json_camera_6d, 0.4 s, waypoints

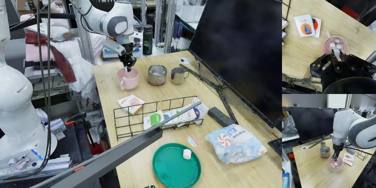R -77 -143 989, 0 75 66, -68 -48 55, 24. Camera 667, 0 -75 -66
{"arm": {"position": [-0.077, -0.143, 0.989], "rotation": [-0.731, 0.448, -0.515, -0.683, -0.482, 0.549], "gripper": 0.024}}

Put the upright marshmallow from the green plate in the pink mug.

{"arm": {"position": [-0.067, -0.102, 1.036], "rotation": [-0.729, 0.453, -0.513, -0.685, -0.481, 0.547], "gripper": 0.024}}
